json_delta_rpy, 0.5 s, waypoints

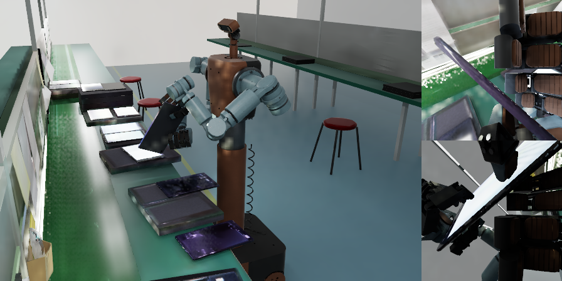R 343 20 216, 47 42 78, 10 -90 42, 6, tips -72 -82 99, -71 -104 107, -43 -98 93, -14 -82 62, 5 -92 52. L 349 30 304, 73 24 -65, 15 -97 -18, 7, tips -73 84 99, -71 113 107, -39 94 85, -12 82 61, 8 92 53. Base. Camera 861 1809 858, -36 -87 -34, -93 38 0

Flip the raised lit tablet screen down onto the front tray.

{"right": {"position": {"x": 0.0, "y": 0.0, "z": 1.0}, "rotation": {"roll": 0.0, "pitch": -0.1, "yaw": 0.0}, "grip": 0.64, "thumb": {"thumb_x": -3.4, "thumb_y": 21.4, "thumb_z": 18.1}, "index": {"index_x": -24.8, "index_y": -51.3, "index_z": 11.3}, "middle": {"middle_x": -29.3, "middle_y": -69.0, "middle_z": 21.6}, "ring": {"ring_x": 0.0, "ring_y": 0.1, "ring_z": -0.2}, "little": {"little_x": 0.0, "little_y": -0.2, "little_z": 0.7}}, "left": {"position": {"x": -0.8, "y": 1.1, "z": -3.1}, "rotation": {"roll": 0.4, "pitch": 0.5, "yaw": 0.1}, "grip": 0.00, "index": {"index_x": 0.1, "index_y": -0.3, "index_z": 0.0}, "ring": {"ring_x": 0.0, "ring_y": 0.2, "ring_z": 0.4}, "little": {"little_x": 0.0, "little_y": 0.1, "little_z": 0.2}}}
